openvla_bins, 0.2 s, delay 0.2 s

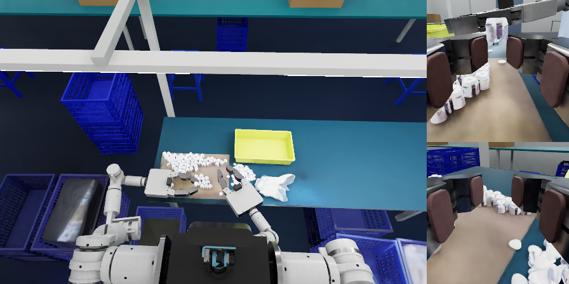R 56 159 1383, -47 -63 61, 88 -38 29, 45. L -87 245 1349, 100 6 -5, -8 85 -52, 26. Camera 1332, -1 -55 -83

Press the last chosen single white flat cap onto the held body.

128 138 141 128 129 128 114 128 128 128 128 128 128 65
